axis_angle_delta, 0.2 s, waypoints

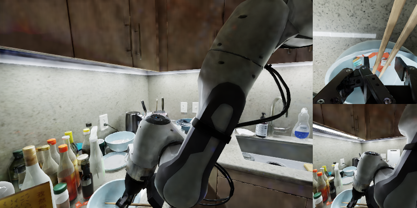R 513 320 75, 30 18 -94, -51 86 0, 46. Camera 150 444 488, 80 -57 -17, -59 -81 -3

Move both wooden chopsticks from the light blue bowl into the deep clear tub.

position: 0.8 0.6 -1.2; rotation: 0.69 -0.46 -0.56 0.3; gripper: 4.6
